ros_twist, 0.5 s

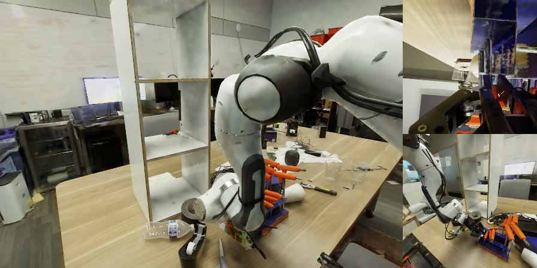R 487 -174 95, -3 -92 -40, 100 0 -8, 11. Camera 75 429 627, 78 -55 -29, -58 -81 -1

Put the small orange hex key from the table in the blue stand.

twist: {linear: {x: -0.001, y: 0.000, z: -0.001}, angular: {x: 0.00, y: 0.01, z: 0.00}}
gripper: {position: 0.023}
